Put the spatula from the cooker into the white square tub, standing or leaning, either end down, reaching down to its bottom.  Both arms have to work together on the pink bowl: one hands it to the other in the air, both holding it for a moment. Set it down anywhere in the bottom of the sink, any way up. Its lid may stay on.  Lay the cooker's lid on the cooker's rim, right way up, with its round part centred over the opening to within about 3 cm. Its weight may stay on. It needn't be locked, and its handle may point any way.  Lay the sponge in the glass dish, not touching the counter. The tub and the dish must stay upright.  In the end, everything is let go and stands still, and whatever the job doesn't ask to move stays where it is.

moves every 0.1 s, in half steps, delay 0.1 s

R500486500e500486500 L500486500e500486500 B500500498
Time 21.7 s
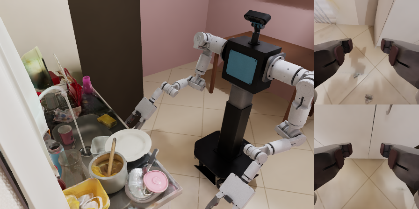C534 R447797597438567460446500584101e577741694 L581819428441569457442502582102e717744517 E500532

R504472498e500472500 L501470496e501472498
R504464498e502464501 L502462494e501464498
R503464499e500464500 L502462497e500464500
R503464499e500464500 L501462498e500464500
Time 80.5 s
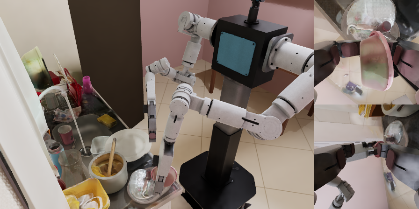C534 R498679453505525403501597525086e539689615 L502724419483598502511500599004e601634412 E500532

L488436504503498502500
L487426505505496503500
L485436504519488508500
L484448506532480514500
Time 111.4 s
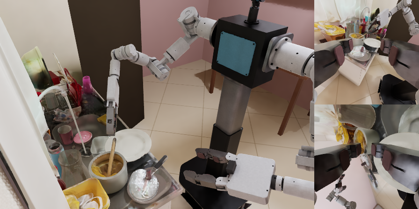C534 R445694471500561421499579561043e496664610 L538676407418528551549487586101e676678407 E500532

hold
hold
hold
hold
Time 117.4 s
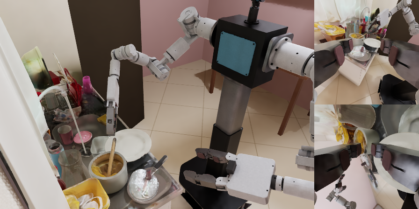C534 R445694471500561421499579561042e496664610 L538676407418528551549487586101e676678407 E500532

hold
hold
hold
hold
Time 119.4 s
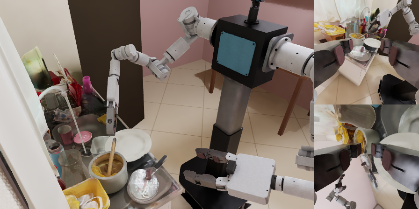C534 R445694471500561421499579561042e496664610 L538676407418528551549487586101e676678407 E500532

hold
hold
hold
hold
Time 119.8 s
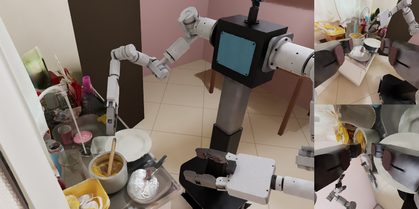C534 R445694471500561421499579561043e496664610 L538676407418528551549487586101e676678407 E500532

hold
hold
hold
hold
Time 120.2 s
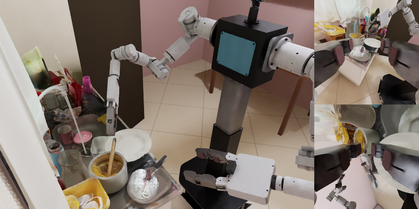C534 R445694471500561421499579561042e496664610 L538676407418528551549487586101e676678407 E500532

hold
hold
hold
hold
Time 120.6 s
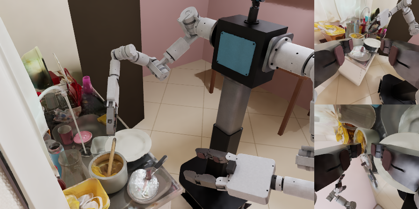C534 R445694471500561421499579561042e496664610 L538676407418528551549487586101e676678407 E500532

hold
hold
hold
hold
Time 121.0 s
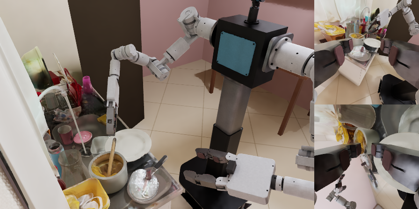C534 R445694471500561421499579561042e496664610 L538676407418528551549487586101e676678407 E500532

hold
hold
hold
hold
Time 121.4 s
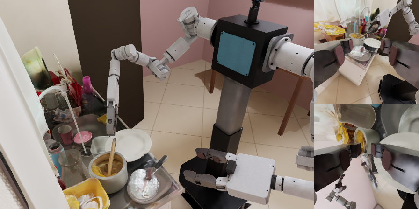C534 R445694471500561421499579561042e496664610 L538676407418528551549487586101e676678407 E500532

hold
hold
hold
hold
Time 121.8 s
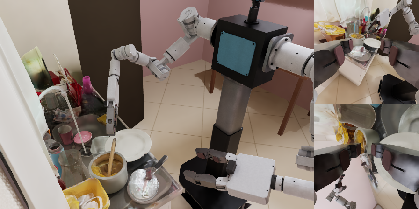C534 R445694471500561421499579561043e496664610 L538676407418528551549487586101e676678407 E500532

hold
hold
hold
hold
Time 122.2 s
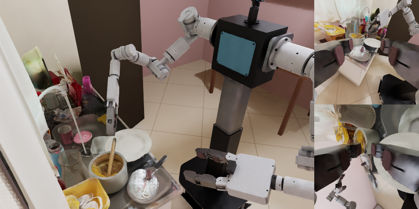C534 R445694471500561421499579561042e496664610 L538676407418528551549487586101e676678407 E500532

hold
hold
hold
hold
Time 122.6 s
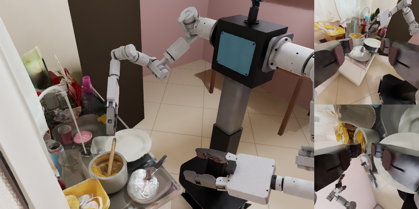C534 R445694471500561421499579561042e496664610 L538676407418528551549487586101e676678407 E500532

hold
hold
hold
hold
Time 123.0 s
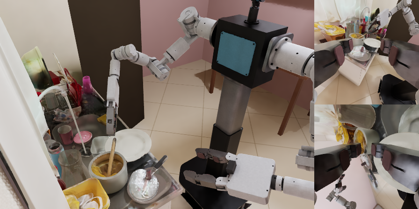C534 R445694471500561421499579561042e496664610 L538676407418528551549487586101e676678407 E500532

hold
hold
hold
hold
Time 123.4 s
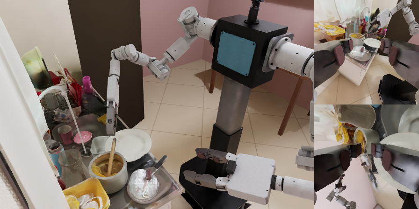C534 R445694471500561421499579561042e497664610 L538676407418528551549487586101e676678407 E500532

hold
R514506490502508501500
R528510480502516501500
R535518470500512500500
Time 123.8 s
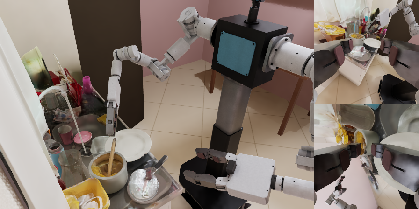C534 R446694470496562421502579562043e499666610 L538676407418528551549487586101e676678407 E500532

R529524464500510500500
R514526461501506498500
R505526457
R497522464
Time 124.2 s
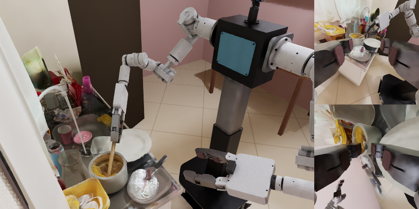C534 R451699462492562422506579561042e505670607 L538676407418528551549487586101e676678407 E500532

R497518472
R498508484500500500477
R501502496500500500479
hold
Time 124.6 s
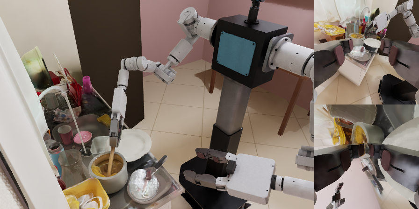C534 R450702457492562422506579561020e505669603 L538676407418528551549487586101e676678407 E500532

hold
hold
hold
hold
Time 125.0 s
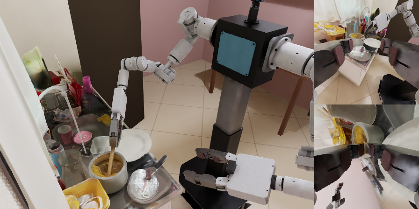C534 R450702457492562422506579561020e505669603 L538676407418528551549487586101e676678407 E500532

hold
R499502494500500500489
R498506489500500500489
R500510486
R500508486
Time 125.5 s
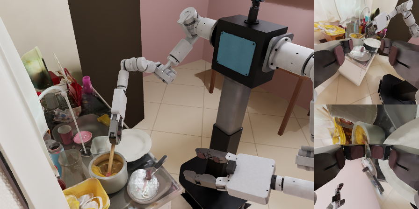C534 R450703456492561422506579561006e505669602 L538676407418528551549487586101e676678407 E500532

R498504492
hold
hold
hold
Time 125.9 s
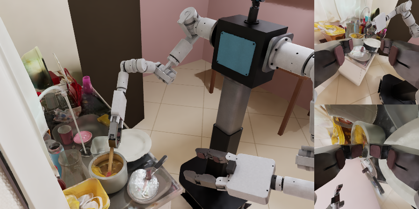C534 R450704454492562422506579561008e505669601 L538676407418528551549487586101e676678407 E500532

hold
hold
hold
hold
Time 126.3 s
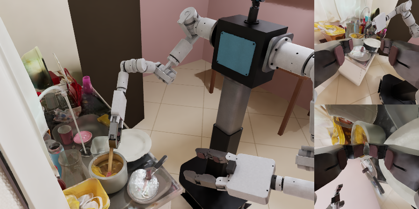C534 R450704454492562422506579561005e505669601 L538676407418528551549487586101e676678407 E500532

hold
hold
hold
hold
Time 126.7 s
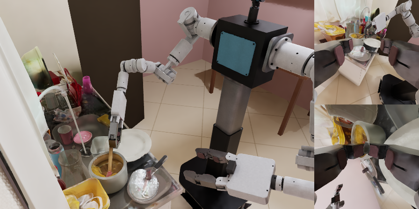C534 R450704454492562422506579561007e505669601 L538676407418528551549487586101e676678407 E500532

hold
hold
hold
hold
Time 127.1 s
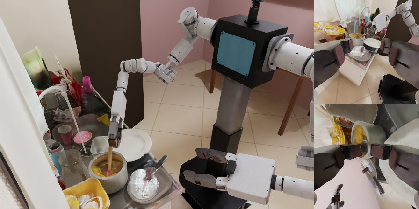C534 R450704454492561422506579561006e505669601 L538676407418528551549487586101e676678407 E500532

hold
hold
hold
hold
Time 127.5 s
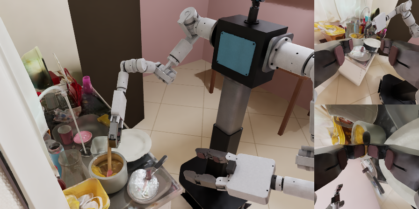C534 R450704454492561422506579561007e505669601 L538676407418528551549487586101e676678407 E500532

hold
hold
hold
hold
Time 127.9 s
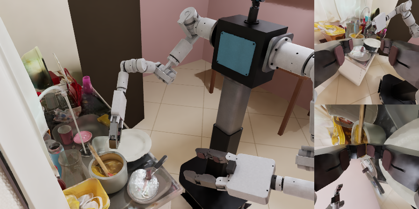C534 R450704454492561422506579561007e505669601 L538676407418528551549487586101e676678407 E500532

hold
hold
hold
hold
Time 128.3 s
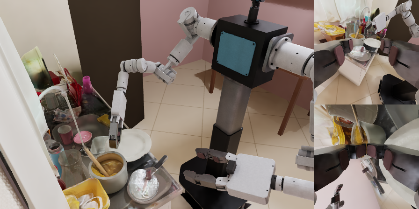C534 R450704454492561422506579561008e505669601 L538676407418528551549487586101e676678407 E500532

hold
hold
hold
hold
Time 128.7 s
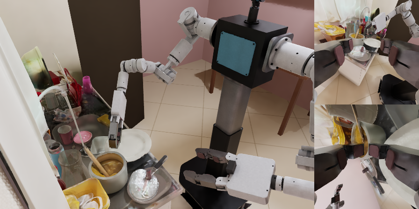C534 R450704454492562422506579561008e505669601 L538676407418528551549487586101e676678407 E500532

hold
hold
hold
hold
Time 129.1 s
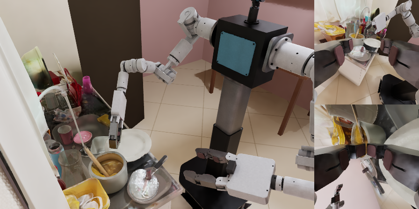C534 R450704454492562422506579561006e505669601 L538676407418528551549487586101e676678407 E500532

hold
hold
hold
hold
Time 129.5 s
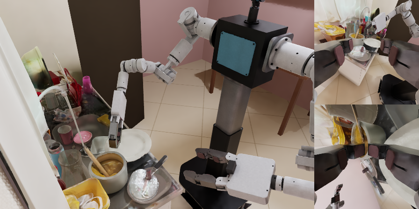C534 R450704454492562422506579561005e505669601 L538676407418528551549487586101e676678407 E500532

hold
hold
hold
hold
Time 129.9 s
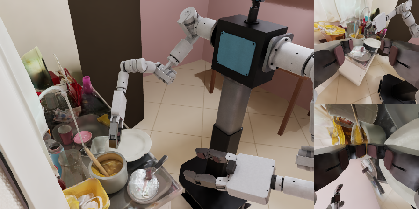C534 R450704454492562422506579561006e505669601 L538676407418528551549487586101e676678407 E500532

hold
hold
hold
hold
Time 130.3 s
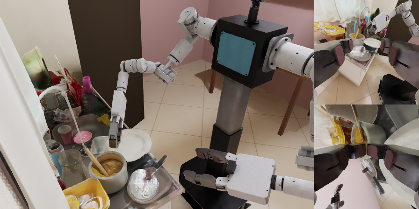C534 R450704454492562422506579561005e505669601 L538676407418528551549487586101e676678407 E500532

hold
hold
hold
hold
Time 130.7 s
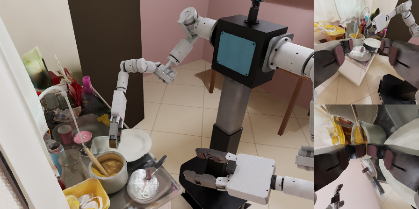C534 R450704454492562422506579561006e505669601 L538676407418528551549487586101e676678407 E500532

hold
hold
hold
hold
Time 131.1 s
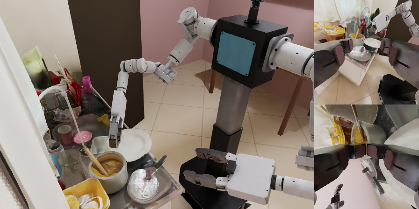C534 R450704454492562422506579561005e505669601 L538676407418528551549487586101e676678407 E500532

hold
hold
hold
hold
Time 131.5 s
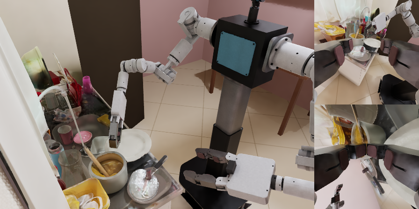C534 R450704454492562422506579561008e505669601 L538676407418528551549487586101e676678407 E500532

hold
hold
hold
hold
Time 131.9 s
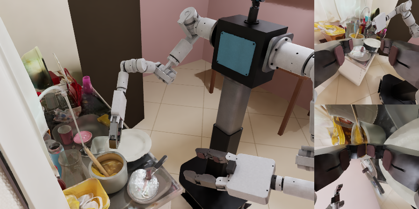C534 R450704454492562422506579561007e505669601 L538676407418528551549487586101e676678407 E500532

hold
hold
hold
hold
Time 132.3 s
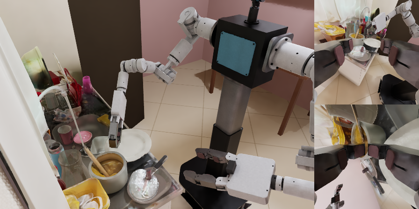C534 R450704454492562422506579561005e505669601 L538676407418528551549487586101e676678407 E500532

hold
hold
hold
hold
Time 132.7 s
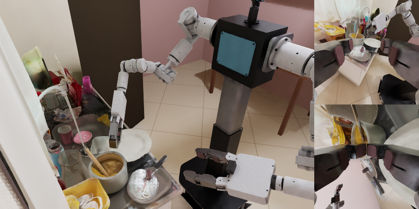C534 R450704454492562422506579561006e505669601 L538676407418528551549487586101e676678407 E500532

hold
hold
hold
hold
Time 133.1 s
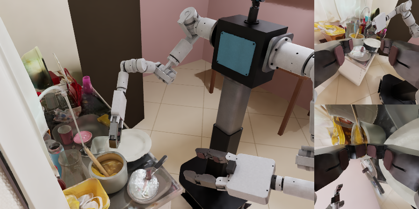C534 R450704454492562422506579561005e505669601 L538676407418528551549487586101e676678407 E500532

hold
hold
hold
hold
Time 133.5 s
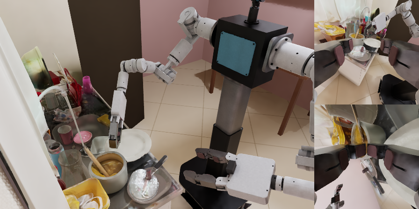C534 R450704454492562422506579561007e505669601 L538676407418528551549487586101e676678407 E500532

hold
hold
hold
hold
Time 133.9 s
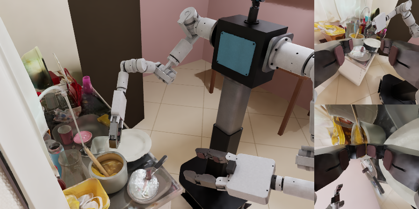C534 R450704454492562422506579561007e505669601 L538676407418528551549487586101e676678407 E500532

hold
hold
hold
hold
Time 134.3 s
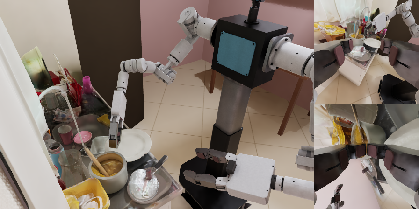C534 R450704454492562422506579561007e505669601 L538676407418528551549487586101e676678407 E500532

hold
hold
hold
hold
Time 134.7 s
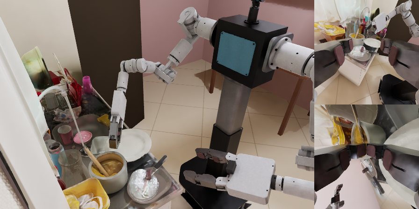C534 R450704454492562422506579561007e505669601 L538676407418528551549487586101e676678407 E500532

hold
hold
hold
hold
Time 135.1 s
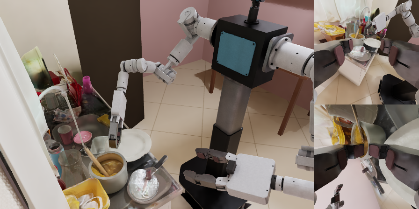C534 R450704454492562422506579561007e505669601 L538676407418528551549487586101e676678407 E500532

hold
hold
hold
hold
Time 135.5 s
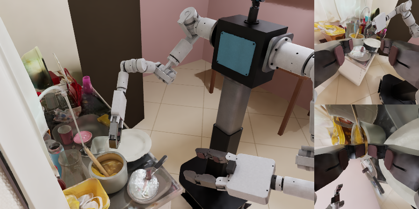C534 R450704454492562422506579561007e505669601 L538676407418528551549487586101e676678407 E500532

hold
hold
hold
hold
